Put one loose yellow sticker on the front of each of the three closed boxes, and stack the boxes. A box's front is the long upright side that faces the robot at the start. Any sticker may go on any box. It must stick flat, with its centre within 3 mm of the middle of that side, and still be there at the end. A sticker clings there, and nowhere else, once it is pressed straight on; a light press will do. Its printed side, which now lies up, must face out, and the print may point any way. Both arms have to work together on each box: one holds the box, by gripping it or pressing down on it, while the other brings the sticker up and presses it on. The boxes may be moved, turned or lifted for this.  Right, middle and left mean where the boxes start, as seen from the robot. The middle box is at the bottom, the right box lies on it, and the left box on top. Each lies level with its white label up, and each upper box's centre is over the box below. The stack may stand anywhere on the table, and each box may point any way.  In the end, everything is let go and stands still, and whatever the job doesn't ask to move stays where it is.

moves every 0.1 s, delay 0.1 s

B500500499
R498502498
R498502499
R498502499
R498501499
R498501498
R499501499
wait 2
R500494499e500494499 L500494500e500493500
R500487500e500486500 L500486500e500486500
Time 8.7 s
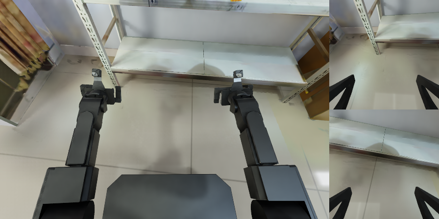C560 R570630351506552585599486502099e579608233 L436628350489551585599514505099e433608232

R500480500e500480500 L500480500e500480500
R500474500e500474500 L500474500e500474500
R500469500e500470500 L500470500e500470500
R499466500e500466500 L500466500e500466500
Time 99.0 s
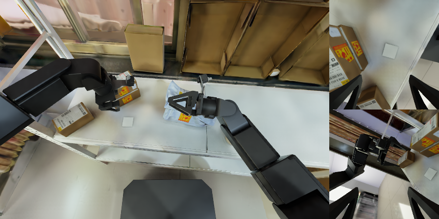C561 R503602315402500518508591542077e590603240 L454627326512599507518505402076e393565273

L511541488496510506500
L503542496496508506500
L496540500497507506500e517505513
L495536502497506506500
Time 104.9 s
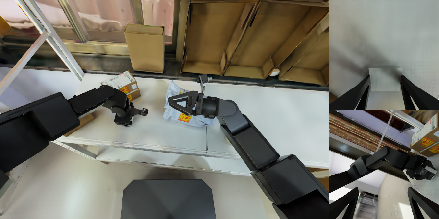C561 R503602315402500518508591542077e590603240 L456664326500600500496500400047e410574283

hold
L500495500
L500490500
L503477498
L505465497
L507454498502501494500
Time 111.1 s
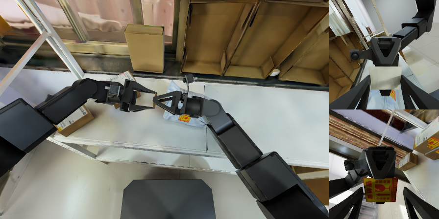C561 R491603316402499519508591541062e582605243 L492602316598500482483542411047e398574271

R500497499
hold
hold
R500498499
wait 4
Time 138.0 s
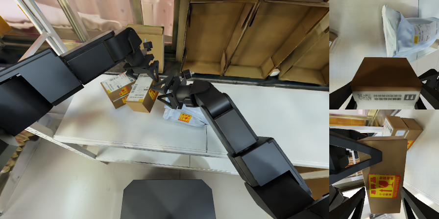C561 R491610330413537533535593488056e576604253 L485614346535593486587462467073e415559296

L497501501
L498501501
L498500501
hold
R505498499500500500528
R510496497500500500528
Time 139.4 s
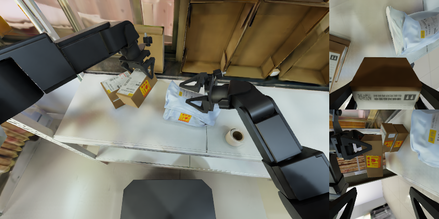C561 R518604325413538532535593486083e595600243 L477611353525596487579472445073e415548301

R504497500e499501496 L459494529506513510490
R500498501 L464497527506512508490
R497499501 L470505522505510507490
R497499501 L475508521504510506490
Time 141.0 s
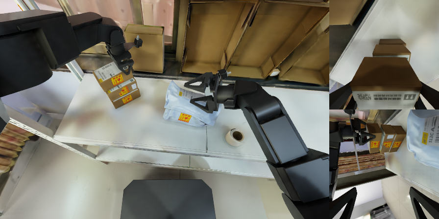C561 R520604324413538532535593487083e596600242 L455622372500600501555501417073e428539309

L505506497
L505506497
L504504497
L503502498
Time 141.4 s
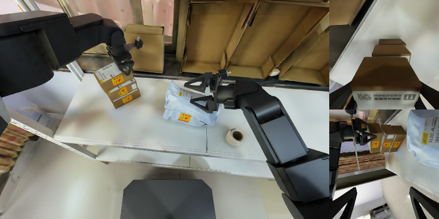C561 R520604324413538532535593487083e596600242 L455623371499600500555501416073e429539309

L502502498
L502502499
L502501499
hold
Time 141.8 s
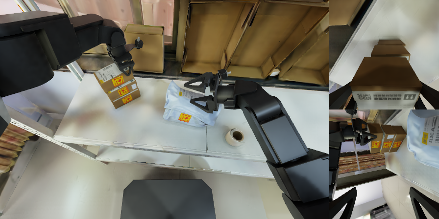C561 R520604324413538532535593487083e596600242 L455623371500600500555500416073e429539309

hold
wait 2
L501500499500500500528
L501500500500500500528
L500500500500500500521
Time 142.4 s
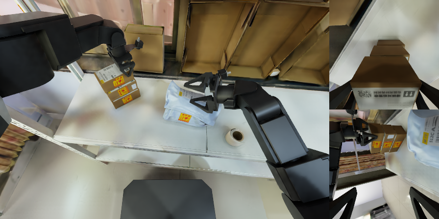C561 R519604324413538532535593487083e596600242 L455624371500600500555499416096e429539309

L499498501
L498498501
L498498501
L498498501
L498493501
L499488501
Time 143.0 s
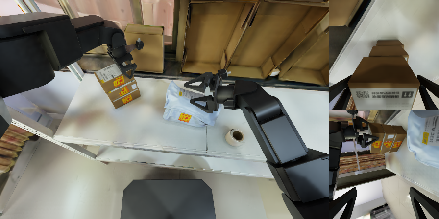C561 R519604324413538532535593487083e596600242 L456624371500600499555499416099e428539309

L500475501
L497463502
L494453494506500494500
L493454481510500488500
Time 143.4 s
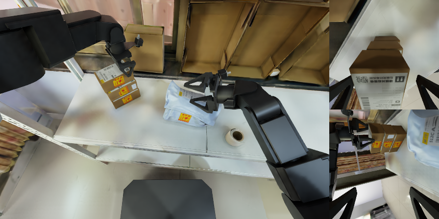C561 R520604324413537532535593487083e596600242 L455614369501600501556500417099e419536305

L491470466508503488500
L493482465507503490500
L503492474504503493500
L504498480502504495500
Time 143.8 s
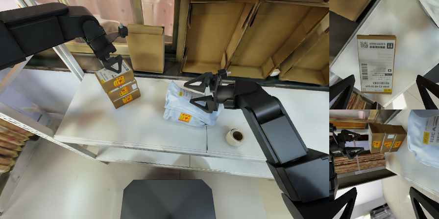C561 R519604324413537532535593487083e596600242 L450606358515598510556500417099e400532296

L503498492502502497500
L500496498
L497497501
L497498501
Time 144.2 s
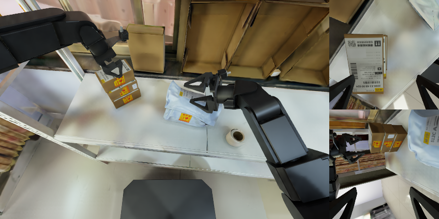C561 R519604324413537532535593487083e596600242 L452606356518598510554499416099e397532293

L497498501
L497498501
L498499501
hold
hold
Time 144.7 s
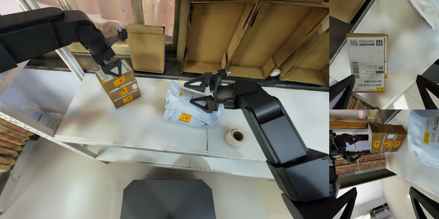C561 R519604324413537532535593487083e596600242 L451605356518598511554500416099e397532293

hold
hold
hold
hold
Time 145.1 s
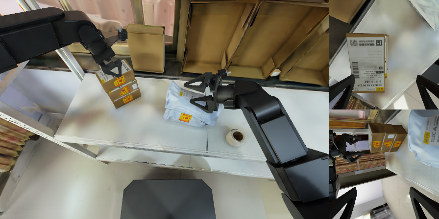C561 R519604324413537532535593487083e596600242 L451605356518598511554500416099e397533293

hold
hold
hold
hold
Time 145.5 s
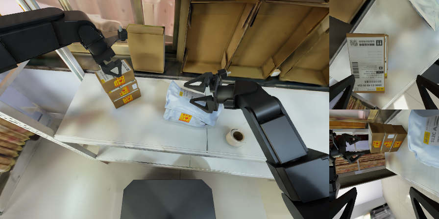C561 R519604324413537532535593487083e596600242 L451605356518598511554500416099e397533293

hold
hold
hold
hold
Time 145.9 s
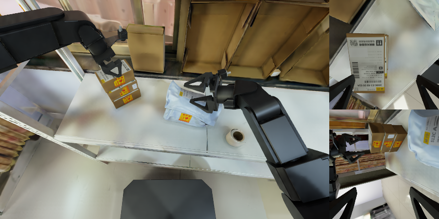C561 R519604324413537532535593487083e596600242 L451605356518598511554500416099e397533293

done
